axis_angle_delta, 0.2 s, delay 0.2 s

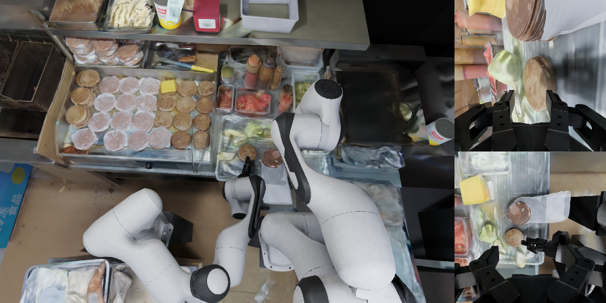R 326 -272 458, 0 1 -100, -100 0 0, 85. L 344 -139 71, 88 -11 -46, -46 5 -89, 42. Camera -40 -33 1313, 33 0 -94, 5 -100 2

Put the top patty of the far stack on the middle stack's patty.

left position: -0.2 0.4 0.3; rotation: 0.35 -0.24 -0.90 1.3; gripper: 4.2
